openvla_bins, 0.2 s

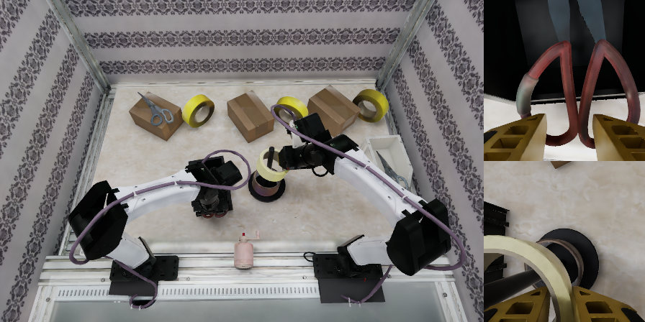R 134 -4 914, -36 9 93, 93 -6 36, 14. L -95 148 941, -1 40 92, 99 -10 6, 32. Camera 961, -1 -49 -87

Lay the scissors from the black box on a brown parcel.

129 135 141 128 128 128 0 128 128 128 128 128 128 85
